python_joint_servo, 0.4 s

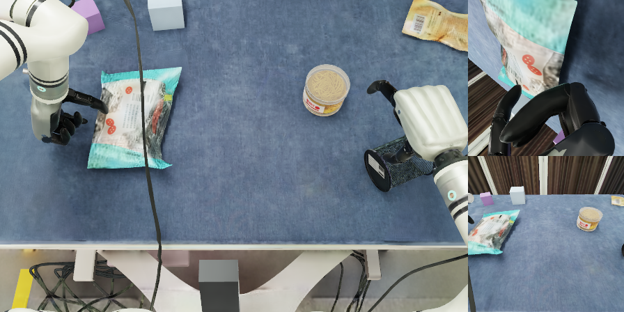R joints 18 -70 3 -115 -76 76 -31, 341 -233 183, 21 58 -79, 87 26 42, 96, tips -35 74 132, -45 158 134, -44 80 83, -55 83 62, -71 78 51. L joints -61 -92 -47 -46 -74 76 59, 429 262 51, 50 -57 -65, 3 76 -65, 62, tips 28 86 124, 50 137 139, 49 78 90, 57 81 65, 73 78 54. Camera -3 -2 850, 40 0 -92, 0 -100 0
right.servo_j([0.321, -1.221, 0.058, -2.014, -1.322, 1.319, -0.540])
right.gripper.move(0.096)
right.move_thumb(-0.035, 0.074, 0.132)
right.move_index(-0.045, 0.158, 0.134)
right.move_middle(-0.044, 0.080, 0.083)
right.move_ring(-0.055, 0.083, 0.062)
right.move_little(-0.071, 0.078, 0.051)
left.servo_j([-1.073, -1.606, -0.823, -0.809, -1.299, 1.333, 1.026])
left.gripper.move(0.062)
left.move_thumb(0.028, 0.086, 0.124)
left.move_index(0.050, 0.137, 0.139)
left.move_middle(0.049, 0.078, 0.090)
left.move_ring(0.057, 0.081, 0.065)
left.move_little(0.073, 0.078, 0.054)

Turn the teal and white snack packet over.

left.servo_j([-1.124, -1.692, -0.816, -0.746, -1.276, 1.315, 0.991])
left.gripper.move(0.061)
